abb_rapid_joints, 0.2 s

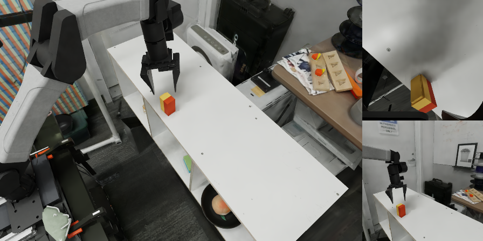R joints 17 145 134 -82 13 -43, 445 63 393, 1 -22 -97, 86 -49 13, 64. Camera 247 -348 897, 30 47 -83, 85 -53 0
MoveAbsJ [16.5,144.6,134.2,-82.2,12.5,-42.9], vmax, fine, tool0;
g_MoveTo 63.8;

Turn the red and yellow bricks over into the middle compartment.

MoveAbsJ [18.8,143.8,130.4,-81.1,18.3,-54.2], vmax, fine, tool0;
g_MoveTo 63.6;
